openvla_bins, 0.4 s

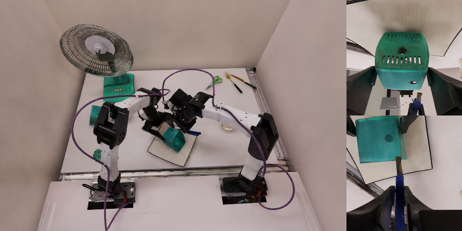R 53 64 921, -26 34 90, 61 -66 43, 13. L -33 86 995, 35 70 62, 57 -68 46, 77. Camera 964, 0 -55 -84

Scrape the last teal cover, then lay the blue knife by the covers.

132 128 110 135 86 111 0 106 115 107 125 110 96 169
